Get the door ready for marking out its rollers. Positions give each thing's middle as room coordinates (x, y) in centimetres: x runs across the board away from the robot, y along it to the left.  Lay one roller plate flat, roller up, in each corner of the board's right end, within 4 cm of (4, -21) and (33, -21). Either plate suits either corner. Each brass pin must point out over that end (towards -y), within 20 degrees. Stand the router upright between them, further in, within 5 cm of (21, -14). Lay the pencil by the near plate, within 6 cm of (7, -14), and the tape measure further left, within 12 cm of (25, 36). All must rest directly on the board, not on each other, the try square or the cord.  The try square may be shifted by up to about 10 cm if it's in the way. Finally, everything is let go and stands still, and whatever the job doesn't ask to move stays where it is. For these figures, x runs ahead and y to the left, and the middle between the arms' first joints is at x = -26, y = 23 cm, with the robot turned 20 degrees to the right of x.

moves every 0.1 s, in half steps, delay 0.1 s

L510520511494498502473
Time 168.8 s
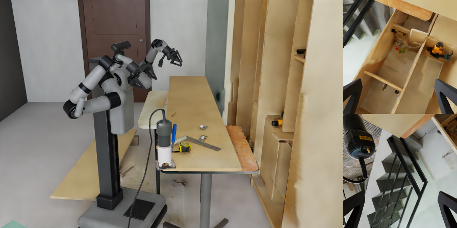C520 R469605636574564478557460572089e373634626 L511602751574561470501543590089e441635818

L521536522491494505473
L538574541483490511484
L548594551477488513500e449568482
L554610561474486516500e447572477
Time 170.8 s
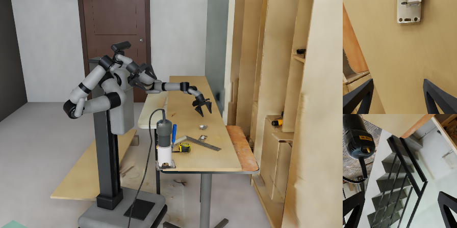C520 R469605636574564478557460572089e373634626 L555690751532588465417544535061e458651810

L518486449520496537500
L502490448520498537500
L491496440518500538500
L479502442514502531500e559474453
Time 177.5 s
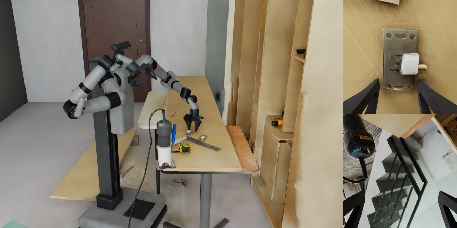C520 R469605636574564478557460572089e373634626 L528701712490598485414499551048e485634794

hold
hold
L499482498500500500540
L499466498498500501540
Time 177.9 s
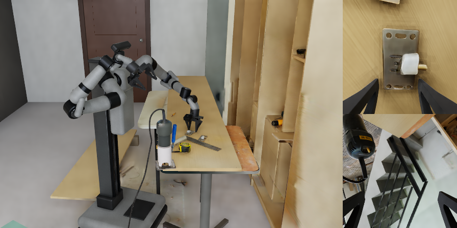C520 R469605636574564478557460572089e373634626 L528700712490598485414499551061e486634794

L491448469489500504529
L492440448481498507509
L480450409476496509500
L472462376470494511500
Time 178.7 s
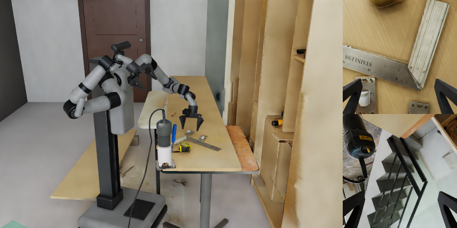C520 R469605636574564478557460572089e373634626 L520686675487590459408504538089e490643774

L468488360488480509500
L463492362491484510500
L468496395495490508500
L472496423496496506500
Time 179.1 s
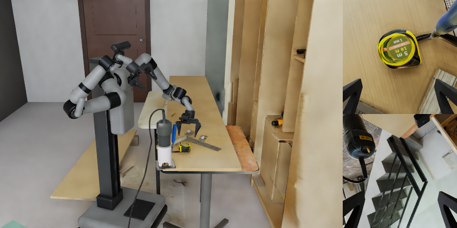C520 R469605636574564478557460572089e373634626 L514684650485587453404499527089e491648754

L489498464
L498502488
L501506502
L503506503
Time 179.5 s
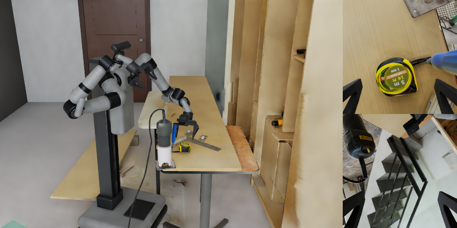C520 R469605636574564478557460572089e373634626 L512683646485586451404499527089e491649747

L501506504
L501506504
L501504502
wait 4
L503508501500492500495
L507516502499486498495
L504530501498482501500
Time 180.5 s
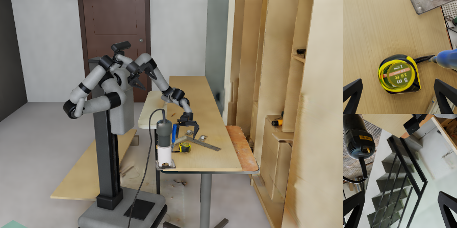C520 R469605636574564478557460572089e373634626 L514686647489587451402500521084e489651747

L504538499498482501500
L501542497499488503500
L499544498499494503500
L499534498
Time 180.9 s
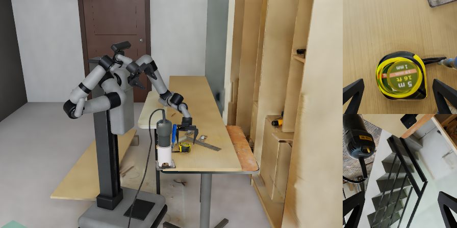C520 R469605636574564478557460572089e373634626 L514694647493587451401499512084e486656746

L499522498
L501508496
L503500497
L503496497
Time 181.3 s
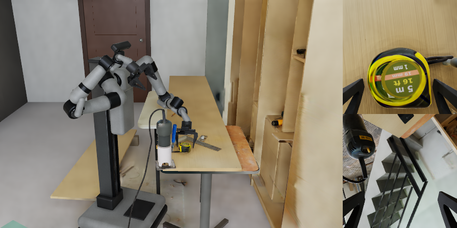C520 R469605636574564478557460572089e373634626 L514698647493587451401499512084e484658747

L503496497
L503494497
L503494497
L503496497
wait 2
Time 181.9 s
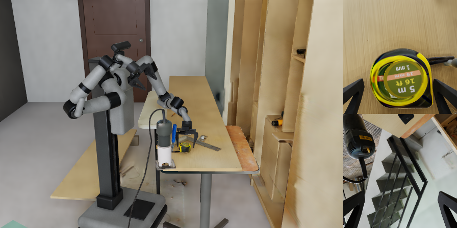C520 R469605636574564478557460572089e373634626 L514697646493586450401499512084e484658747

hold
hold
L500500500500500500460
L498500501500500500460
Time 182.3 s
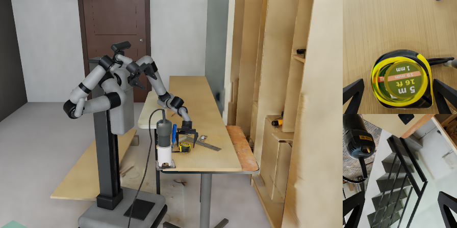C520 R469605636574564478557460572089e373634626 L514697646493586450401499512071e484658746

L500500500500500500460
L500500500500500500460
L500500500500500500460
L500500500500500500460
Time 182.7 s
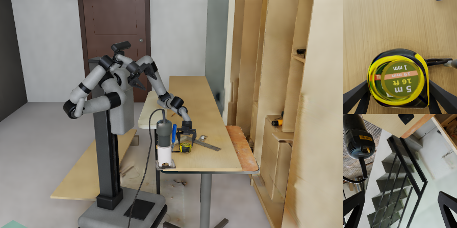C520 R469605636574564478557460572089e373634626 L514697646493586450401499512065e484658746

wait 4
L510500498
L518500498
L535492498
L542484498
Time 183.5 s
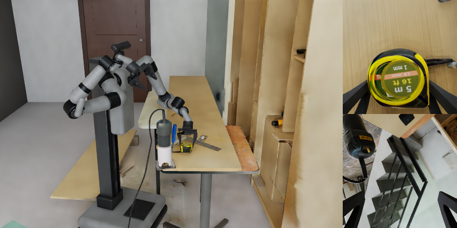C520 R469605636574564478557460572089e373634626 L517697646493586449401499512065e485657746

L539464509
L530444517
L531448550
L543464584
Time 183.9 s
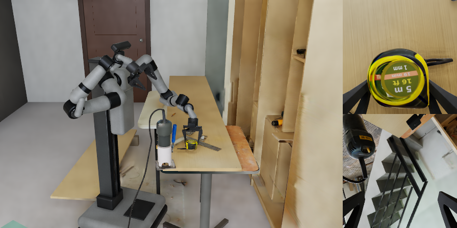C520 R469605636574564478557460572089e373634626 L524689649493586449401499513065e488653750

L553492617503500501490
L554502625
L550500625
L545502624
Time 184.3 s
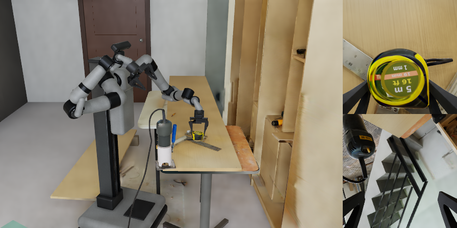C520 R469605636574564478557460572089e373634626 L535688673493586450401499512065e489651767

L545504624501502502490
L547502623
L543502623501502504490
L538502622
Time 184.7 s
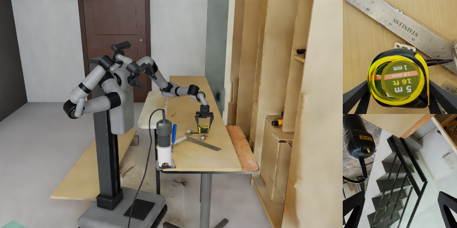C520 R469605636574564478557460572089e373634626 L545688697492586449401498513065e486649783

L526504625503506501490
L517506628503506501490
L506508632503508501490
L501506632502510499490
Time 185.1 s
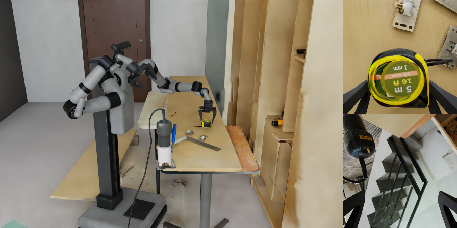C520 R469605636574564478557460572089e373634626 L551689722491586450401499516065e480645796

L498514611502508499490
L497526591501506502490e476472541
L495532551e489480521
L501532527
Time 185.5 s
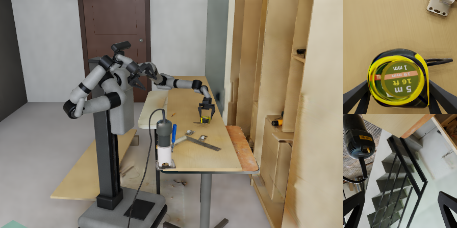C520 R469605636574564478557460572089e373634626 L551693741488586451402498520065e475642804

L502520506
L499516496
L501512496
L501508496
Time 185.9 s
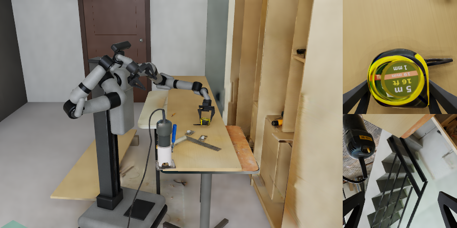C520 R469605636574564478557460572089e373634626 L551696742489586451402499520065e474642805

L501502496e504490501
Le505488502
hold
hold
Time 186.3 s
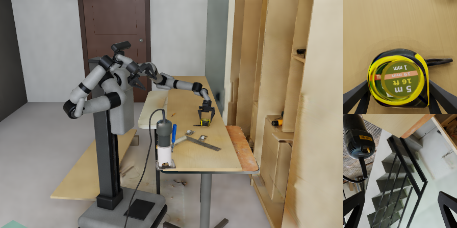C520 R469605636574564478557460572089e373634626 L551697741489586450402500521065e474641805

hold
L500500500500500500514
L500500500500500500513
L500500500500500500512
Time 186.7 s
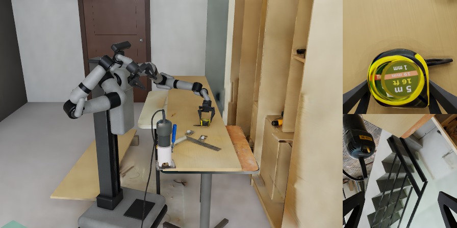C520 R469605636574564478557460572089e373634626 L551697741489586450402499521074e475641805

hold
hold
hold
hold
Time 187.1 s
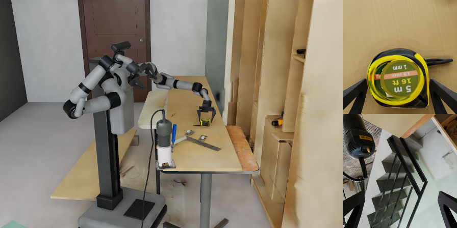C520 R469605636574564478557460572089e373634626 L551697741489586450402499521076e475641805

hold
hold
L499484498
L500466500
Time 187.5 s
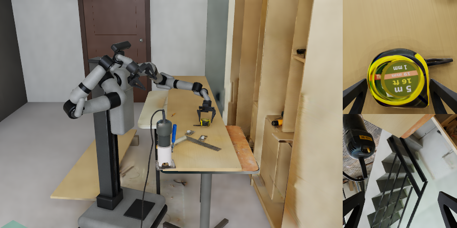C520 R469605636574564478557460572089e373634626 L551696741489586450402499521076e475640805

L501440502505502502500
L502422506508504504500
L500428513520514508500
L496444518530522512500
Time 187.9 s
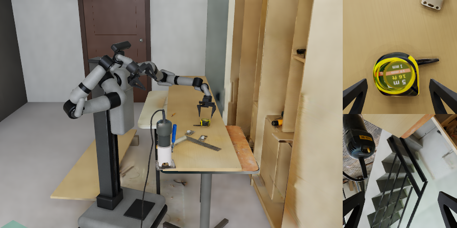C520 R469605636574564478557460572089e373634626 L550684742484588456403495526076e478633806

L488464530535526515500e536432483
L482470538535528515500e529434485
L462474565531526508500
L451476586523520500500
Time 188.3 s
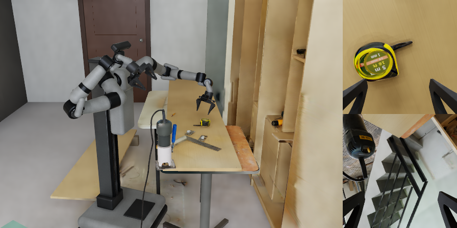C520 R469605636574564478557460572089e373634626 L545680749469593482411478540076e480620806

L425494598513512500500
L412512598504506499500
L400524598493498498500
L396526595487492498500
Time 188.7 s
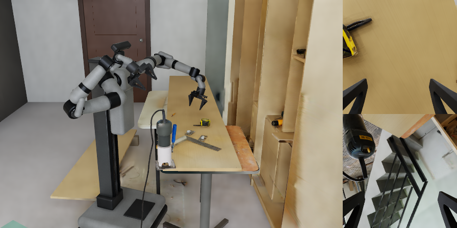C520 R469605636574564478557460572089e373634626 L529679765471594483413481546076e470599812

L396530593484488497500
L403528584481490494500
L411532577478490491500
L424540579477488489500
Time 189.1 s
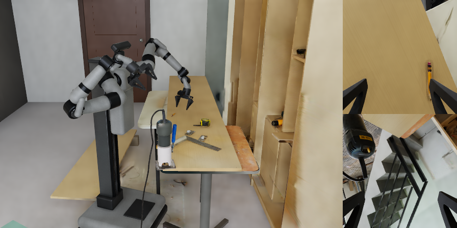C520 R469605636574564478557460572089e373634626 L508686780475590465410492542076e461580810

L442540568485492493500
L453536547488494496500
L481518518494498496500
L491510505
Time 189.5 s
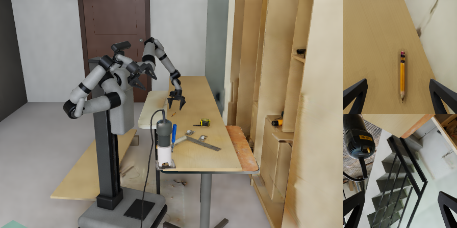C520 R469605636574564478557460572089e373634626 L500692791482588456407500537076e459579809

L498504501
L498504501
L498504501
L498504501
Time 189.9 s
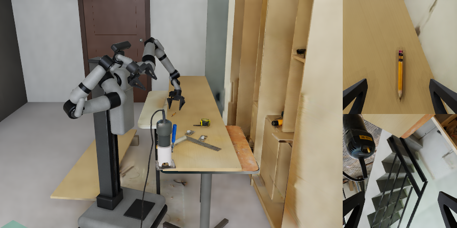C520 R469605636574564478557460572089e373634626 L500692791483588456407500537076e459579809

hold
hold
L497508499501502502460
L496514495499502503460
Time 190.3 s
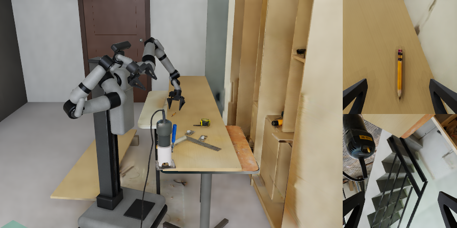C520 R469605636574564478557460572089e373634626 L500693791482588457407500537063e460580810

L496514495499502503470
L499512496500500500490
L500512500
L500510500
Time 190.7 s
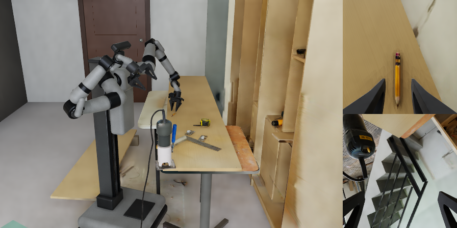C520 R469605636574564478557460572089e373634626 L499695790481588456407499538031e460581810

L497512497
L497514497500502500500
L499512498
L499512498
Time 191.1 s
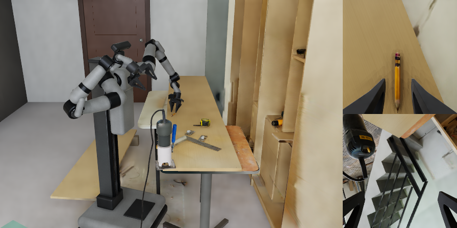C520 R469605636574564478557460572089e373634626 L498698789480588456408499539031e461583811

L502514499
L503510501
L503512503
L504512505
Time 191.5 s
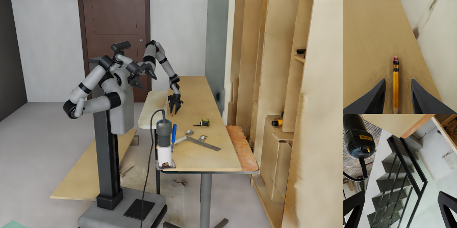C520 R469605636574564478557460572089e373634626 L498700789480588456408499539031e461584811

L503510503
L504510501
L506512504
L500500500
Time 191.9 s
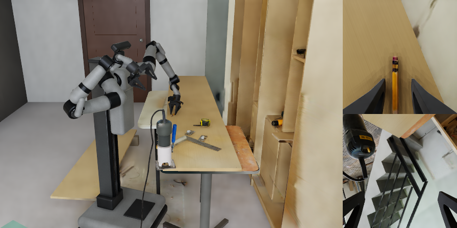C520 R469605636574564478557460572089e373634626 L497701789480587456408499539031e462585811

L500500500500500500500
L501500504
hold
hold
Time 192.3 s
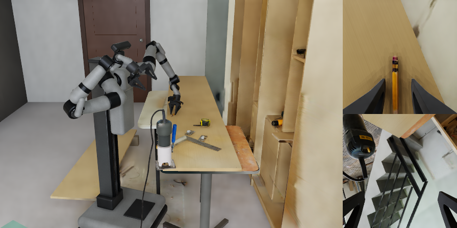C520 R469605636574564478557460572089e373634626 L497701789480588456408499539031e462585811

L500500500500500500469
L500498500500500500469
L500498500500500500483
L500498500500500500495
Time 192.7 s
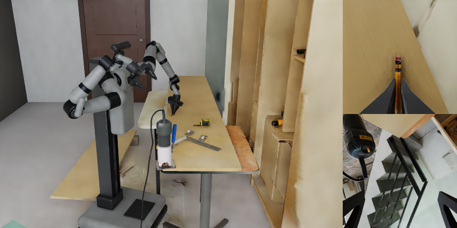C520 R469605636574564478557460572089e373634626 L497701789480588456408499539007e462585811

L500498500500500500495
L500500500500500500495
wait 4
L504482501
L504466501
L513448476
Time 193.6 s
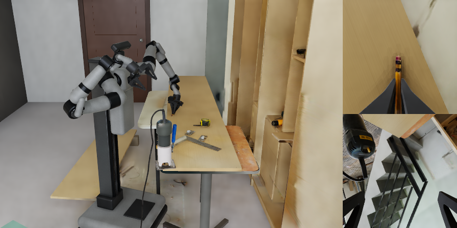C520 R469605636574564478557460572089e373634626 L498699789480588456408499539007e461584811

L520442450
L527456411502506499495
L534470390504512499495
L535476368500514500495
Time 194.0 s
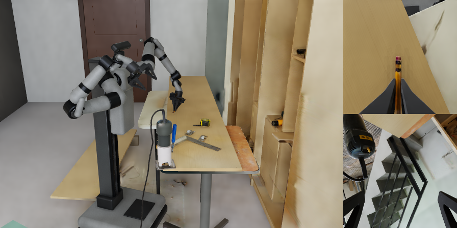C520 R469605636574564478557460572089e373634626 L502690775479589459409498542007e460580810

L531482363499512503495
L532482365499512503495e537552514
L530480361499514503495e545574513
L521488365499512504495
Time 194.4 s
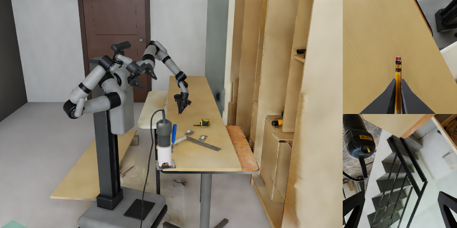C520 R469605636574564478557460572089e373634626 L511685748476590462414498550007e465591812

L514496363498512507495
L518494357494512502495
L515498354494508502495
L508502352494506502495
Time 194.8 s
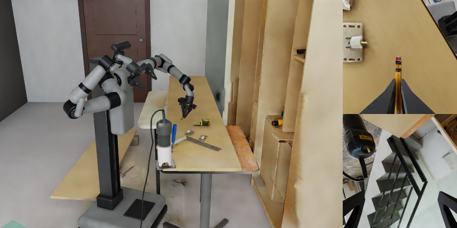C520 R469605636574564478557460572089e373634626 L514686723471589465417494555007e475616809

L511498349492504501495
L514496352493504498495e553596395
L515494354495504498495
L512494353495504498495
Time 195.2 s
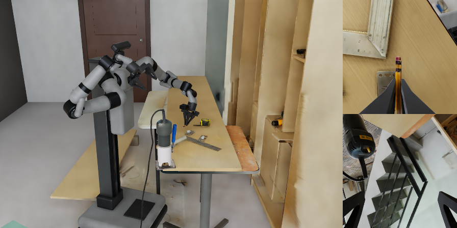C520 R469605636574564478557460572089e373634626 L517687696470588463418496557007e485637791

L512494353495506498495
L513494355497506497495
L511494355
L509494356497504499495
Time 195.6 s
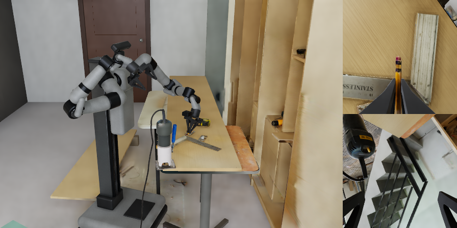C520 R469605636574564478557460572089e373634626 L521688669471588463419498558007e493643767

L509494354496506499495e514482363
L494500360496512499495e504474366
L482502362497514497495
L459514383497520497495
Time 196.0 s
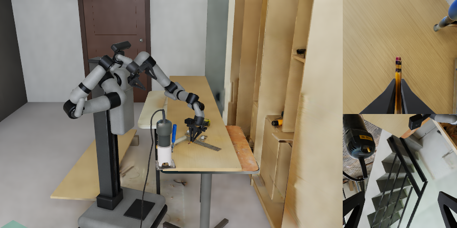C520 R469605636574564478557460572089e373634626 L522690643469588464422498562007e494641743

L444524404497524499495
L457532441499516498495
L478538470500508500495
L492534490
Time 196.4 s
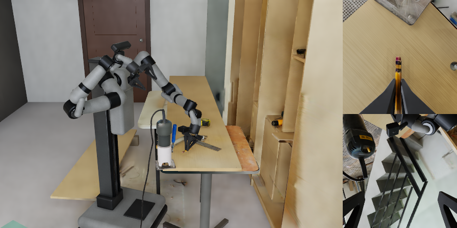C520 R469605636574564478557460572089e373634626 L514695629466588467430500571007e491639728

L496528499
L502512499
L503508497
L503504497
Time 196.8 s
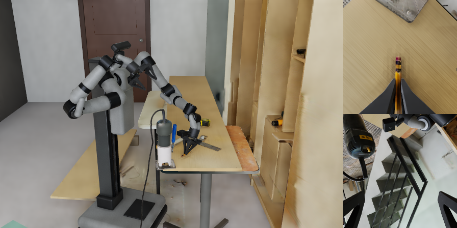C520 R469605636574564478557460572089e373634626 L514699630465588467430499571007e490640727

hold
hold
hold
L501500497499500498514
L499500498499500498513
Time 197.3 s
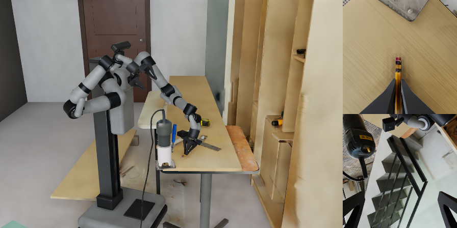C520 R469605636574564478557460572089e373634626 L514700630465588467430499571008e489640726

L499500498500500500511
hold
hold
hold
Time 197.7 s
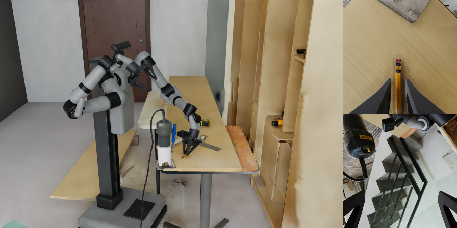C520 R469605636574564478557460572089e373634626 L513700629465588467430499571018e489640726

hold
R499514496507496495473 L501484504
R496526495516490490473 L501468504
R493554486529482481485 L510452528502496499500
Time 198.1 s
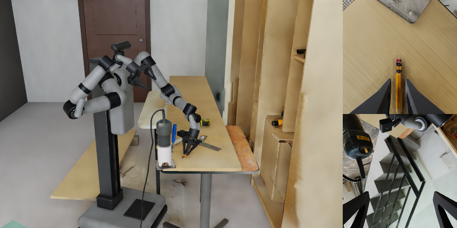C520 R469607636577562484552455572060e371638629 L514697629466588467430500571018e490639729

R489570481538478476500e469594567 L521446552504494499500
R485580476544478473500e477600572 L540464592509492497500
R484568480541476468500 L549482618512490498500
R484566480541476466500 L553492634515486499500
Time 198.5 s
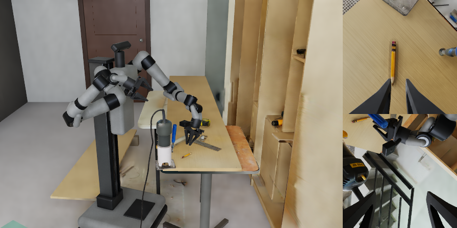C520 R468622633587548515529428563061e367653640 L520688643469589467427499568018e495637741

R485572476544476469500 L554490636514486497500e522466607
R492562479543478472500 L552484630512488498500e516458603
R503552486540480475500e540554522 L556482631511488496500
R540522505534488488500e542532498 L554484629511486496500
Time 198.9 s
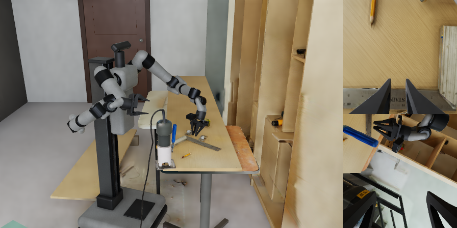C520 R467636630588523541505409541061e370664647 L529686667473592472422496562018e497632760

R574500516527494499500 L552484632512486498500
R602478535521496510500 L554480629510486498500
R616472545521496516500 L552480630510486498500
R620468548518498519500 L549480629510488498500e484444572
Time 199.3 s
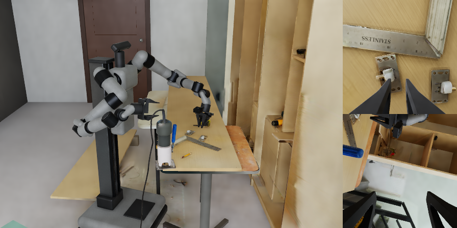C520 R484634635587516547508402520061e378665642 L540683692477594475416494553018e496626776

R619472546516498520500 L547480628510488498500e481442564
R616470545516498520500 L555476627511486494500
R615468546515498518500 L553482628511486496500
R607466542514500516500 L551482628510486498500
